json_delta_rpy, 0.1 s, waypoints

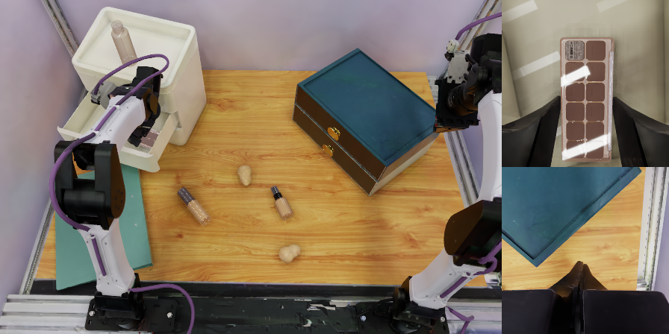R 363 -370 267, 48 -3 -88, -6 -100 0, 0. L 451 352 110, 34 56 -75, 91 -41 11, 53. Camera -155 30 960, 51 1 -86, 2 -100 0

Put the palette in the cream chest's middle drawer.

{"right": {"position": {"x": -0.1, "y": -0.1, "z": 0.5}, "rotation": {"roll": 0.2, "pitch": 0.3, "yaw": 0.3}}, "left": {"position": {"x": 0.7, "y": -0.2, "z": 3.5}, "rotation": {"roll": 0.0, "pitch": -0.5, "yaw": 0.3}, "grip": 0.54}}
